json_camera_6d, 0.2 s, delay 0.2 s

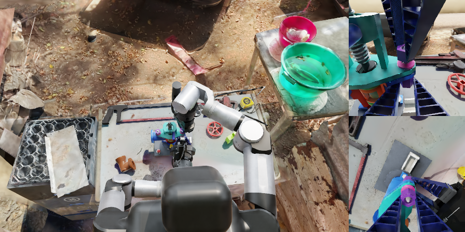R 39 66 1094, 1 45 89, 54 75 -38, 24. L 40 100 1139, 1 -81 59, 100 0 -2, 25. Camera 1204, -2 -44 -90
{"right": {"position": [0.039, 0.066, 1.094], "rotation": [0.843, -0.483, 0.238, 0.538, 0.750, -0.385], "gripper": 0.024}, "left": {"position": [0.040, 0.100, 1.139], "rotation": [-0.015, -0.592, -0.806, 1.000, -0.003, -0.017], "gripper": 0.025}}

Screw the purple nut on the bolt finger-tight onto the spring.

{"right": {"position": [0.040, 0.067, 1.096], "rotation": [0.999, -0.045, 0.013, 0.046, 0.890, -0.454], "gripper": 0.012}, "left": {"position": [0.041, 0.100, 1.139], "rotation": [-0.016, -0.590, -0.807, 1.000, -0.003, -0.017], "gripper": 0.010}}
